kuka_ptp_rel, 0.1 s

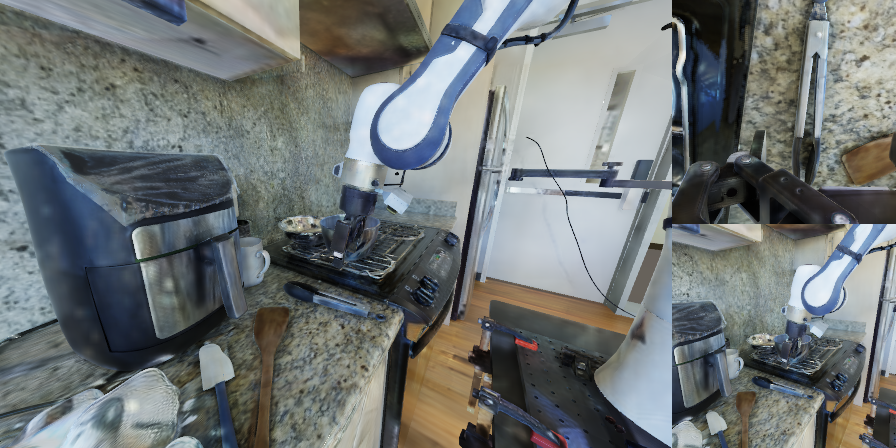R joints -10 2 13 -146 2 159 -10, 502 35 129, 18 4 -98, -17 98 0, 89. Camera 271 445 334, 51 -82 -25, -85 -53 1

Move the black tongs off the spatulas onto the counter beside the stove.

END
